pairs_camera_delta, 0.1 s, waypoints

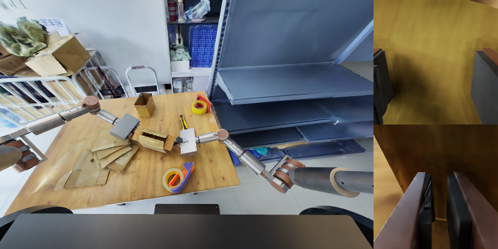R -86 119 678, -95 24 20, -6 -78 63, 7. L -259 65 703, 84 51 18, 28 -69 66, 41. Base. Head 0 52. Camera 658, 0 -63 -78

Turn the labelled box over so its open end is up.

R: position x=+0 y=+4 z=+4 rotation rx=+0.4 ry=-0.2 rz=-0.1 grip=+1 | L: position x=+0 y=+3 z=+5 rotation rx=+0.0 ry=-0.1 rz=+0.3 grip=+1 | base forward=+0 left=+0 turn_left=+0.0 | head pan=+0.0 tilt=-0.1
